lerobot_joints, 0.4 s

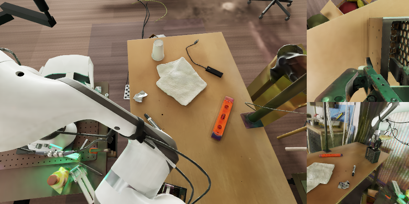R joints -21 7 -15 -124 3 131 -17, 454 -320 114, 0 1 -100, 33 94 1, 35. Camera 432 -267 724, 3 47 -88, 100 -6 0
{"j1.pos": -20.6, "j2.pos": 7.4, "j3.pos": -14.9, "j4.pos": -123.8, "j5.pos": 3.2, "j6.pos": 131.1, "j7.pos": -17.2, "grip.pos": 40}

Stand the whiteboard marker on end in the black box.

{"j1.pos": -20.1, "j2.pos": 4.7, "j3.pos": -14.8, "j4.pos": -121.7, "j5.pos": 1.8, "j6.pos": 125.7, "j7.pos": -15.1, "grip.pos": 40}
